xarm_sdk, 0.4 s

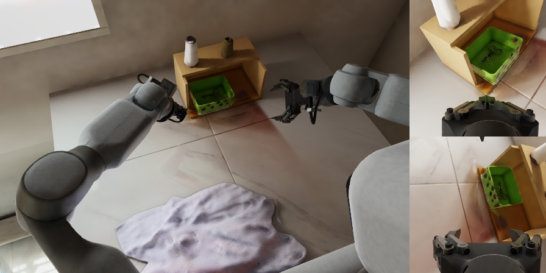R 581 -246 174, 56 26 -79, 83 -24 51, 89. L 699 20 117, 46 -42 -78, -77 -62 -12, 1. Camera 39 174 961, 52 -18 -83, -33 -94 0
right.set_servo_cartesian([580.9, -246.0, 173.9, 147.2, -20.6, 86.4])
right.set_gripper_position(842)
left.set_servo_cartesian([698.6, 20.2, 117.1, -171.0, -37.9, -56.8])
left.set_gripper_position(7)

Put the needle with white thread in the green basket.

right.set_servo_cartesian([579.4, -245.5, 173.8, 147.3, -20.6, 86.4])
right.set_gripper_position(850)
left.set_servo_cartesian([748.0, -53.9, 118.0, -176.3, -45.2, -38.4])
left.set_gripper_position(0)
